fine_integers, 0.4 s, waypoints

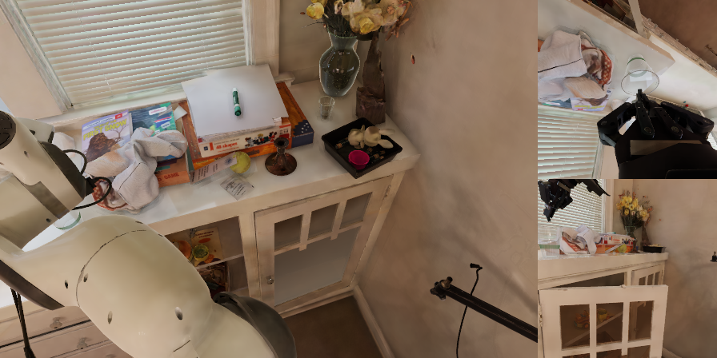R 847 165 155, 51 10 -85, -19 98 0, 9. Camera 168 -11 754, 55 -34 -76, -53 -85 -1
84655,16520,15480,-2502,25792,716,930

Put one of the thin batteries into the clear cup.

85331,16779,11393,-2578,26375,646,3
